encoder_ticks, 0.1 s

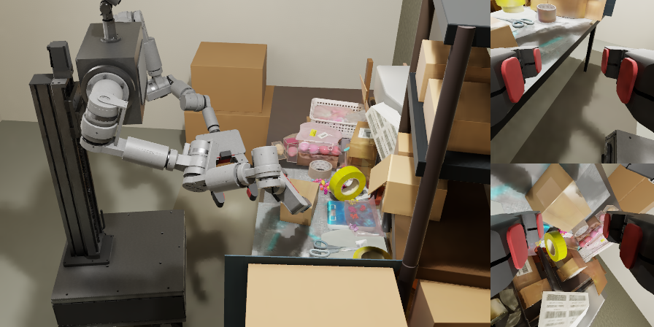R joints 161 -87 123 56 24 -116 -31, 666 -292 172, 29 74 -61, -54 65 53, 106. L joints -100 -89 156 -92 -25 32 14, 479 -195 72, 22 -88 -43, -97 -24 -1, 106. Torso joints 553. Base. Camera 373 -1777 1311, 7 82 -56, 100 -9 0
3883,1053,3450,2688,2318,729,1699,106,907,1031,3824,996,1767,2418,2210,106,553,0,0,2048

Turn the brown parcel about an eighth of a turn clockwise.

3883,1053,3450,2688,2318,729,1699,106,907,1031,3824,996,1767,2418,2210,106,553,10,2,2052
